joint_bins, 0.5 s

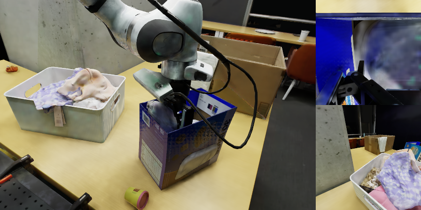R joints -8 30 -13 -102 8 132 1, 620 -220 173, 0 0 -100, 42 91 0, 77. Camera 167 -445 558, 72 44 -53, 55 -83 5

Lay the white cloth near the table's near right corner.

128 128 128 128 128 128 128 211
